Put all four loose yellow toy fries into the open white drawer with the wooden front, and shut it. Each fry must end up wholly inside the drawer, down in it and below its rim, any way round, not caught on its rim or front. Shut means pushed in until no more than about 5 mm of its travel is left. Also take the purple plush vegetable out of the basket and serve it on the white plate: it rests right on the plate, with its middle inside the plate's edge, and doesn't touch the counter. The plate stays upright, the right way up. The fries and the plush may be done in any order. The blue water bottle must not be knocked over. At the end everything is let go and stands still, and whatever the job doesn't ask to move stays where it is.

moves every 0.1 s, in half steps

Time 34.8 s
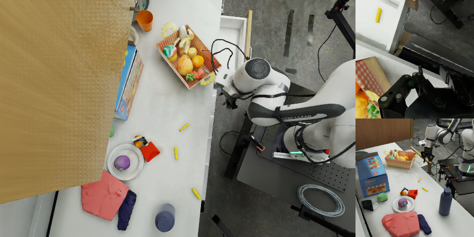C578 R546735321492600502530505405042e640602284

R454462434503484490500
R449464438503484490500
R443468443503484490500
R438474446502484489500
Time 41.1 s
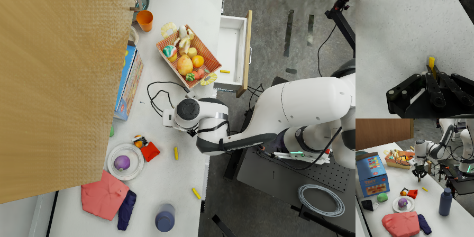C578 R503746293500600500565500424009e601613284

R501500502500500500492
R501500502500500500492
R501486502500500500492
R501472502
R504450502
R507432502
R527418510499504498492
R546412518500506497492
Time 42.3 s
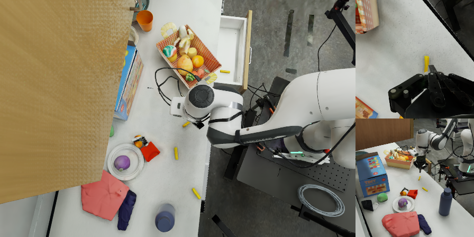C578 R510732299498600501560502420001e614607284

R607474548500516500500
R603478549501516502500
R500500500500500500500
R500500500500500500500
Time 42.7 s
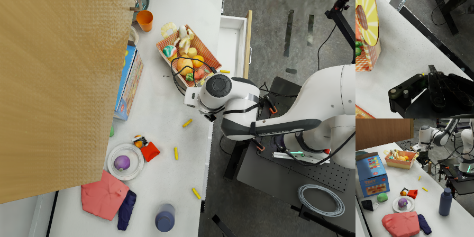C578 R523729306499600502554502416001e624604284

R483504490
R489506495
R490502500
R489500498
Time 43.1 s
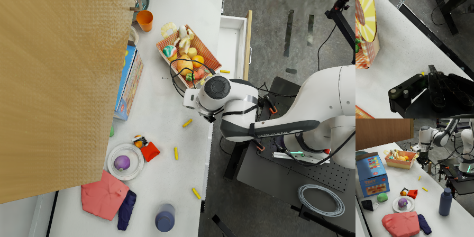C578 R522730305499600502555502416001e624604284

R489500498
R489500498
R492500499
R494502499
R497502500
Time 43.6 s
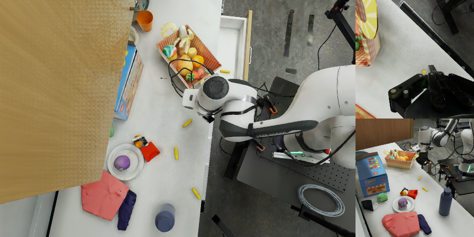C578 R521730305499600502555502417001e623604284

hold
hold
hold
hold
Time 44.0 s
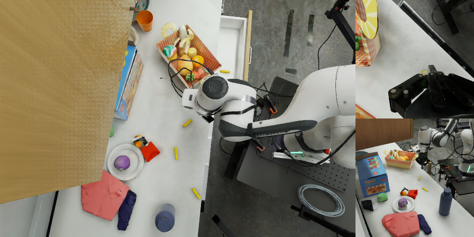C578 R521730305499600502555502416001e622604284

R492502493500500500540
R482506489500500500540
R469510481500498500539
R458514476499498498529
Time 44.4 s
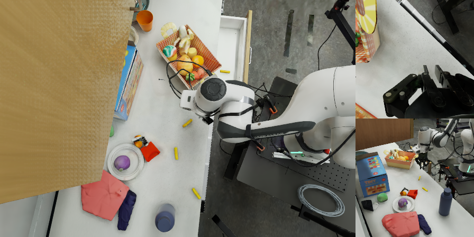C578 R519730304499600502555502417026e621605284

R443510470497492500520
R436504467496488498511
R441500467496488498500
R452510471495488496500
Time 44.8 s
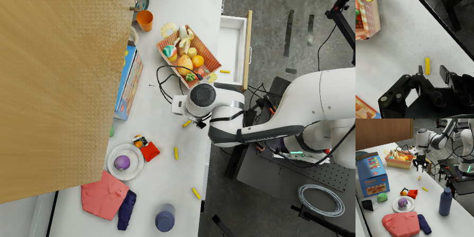C578 R510731300498600502558503419042e615607284

R468518476495488494500
R479522481495488494500
R484522485494490495500
R492520489494492495500
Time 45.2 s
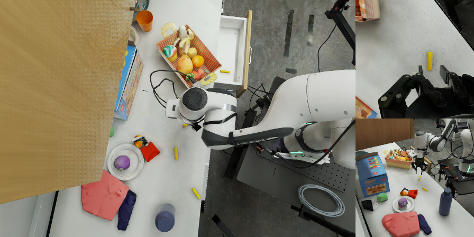C578 R506734298499600502561502421042e610609284

R496518491495494496500
R498518491495496496500
R500518490496496498500
R500516490494496499500
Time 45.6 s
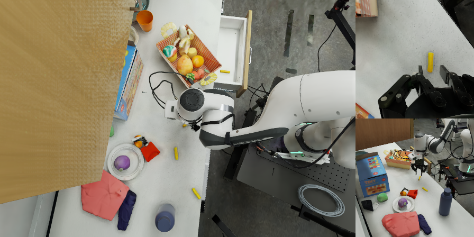C578 R506737298501600501562501421042e608610285

R498510491496496501500
R497506492496496501500
R497502492496496501500
R497500492496496501500
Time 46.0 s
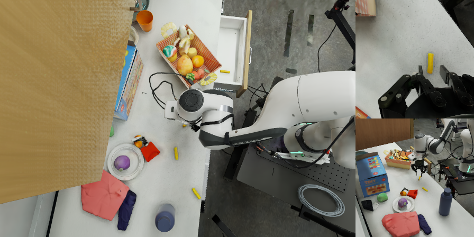C578 R506738298501600501562500421042e607610285

R497500492496496501500
R497500492496496501500
R498500494
hold
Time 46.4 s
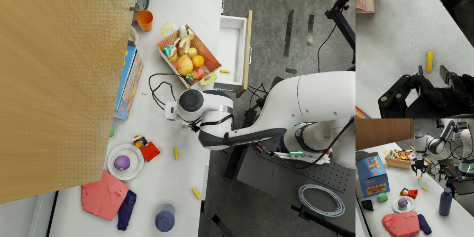C578 R506738297501600500563499422042e607610285

hold
hold
hold
hold
